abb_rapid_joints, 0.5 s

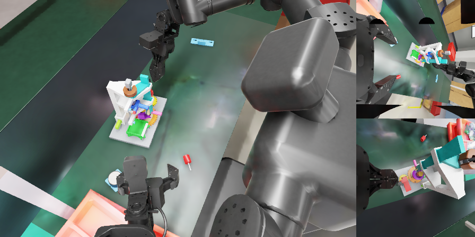R joints -83 -61 90 -103 -33 42 57, 490 -216 125, 4 34 -94, 99 -12 0, 0. L joints -41 102 -58 -153 77 27 2, 297 136 190, 40 -58 -71, -82 -57 0, 108. Camera 101 321 886, 25 -46 -85, -88 -47 0
T_ROB_R: MoveAbsJ [-82.7,-60.9,90.0,-103.1,-33.2,42.1,56.6], vmax, fine, tool0;
T_ROB_R: g_MoveTo 0.0;
T_ROB_L: MoveAbsJ [-41.5,102.0,-58.3,-153.2,77.5,27.1,2.0], vmax, fine, tool0;
T_ROB_L: g_MoveTo 107.8;

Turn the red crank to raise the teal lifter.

T_ROB_R: MoveAbsJ [-81.9,-60.4,90.3,-102.4,-33.0,41.4,56.0], vmax, fine, tool0;
T_ROB_L: g_MoveTo 107.7;
